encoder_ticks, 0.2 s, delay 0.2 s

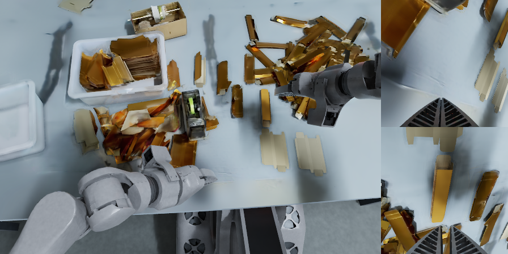R joints 20 -40 -126 -100 -33 12 32, 625 -52 104, 45 29 -85, -9 96 27, 10. L joints 119 70 -18 -126 -156 32 46, 365 152 80, 29 -58 -76, 41 -65 64, 0. Camera 204 199 748, 42 2 -91, 3 -100 -1
2273,1590,619,909,1676,2186,2413,10,3407,2841,1841,609,269,2409,2576,0

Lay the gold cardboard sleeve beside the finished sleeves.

done
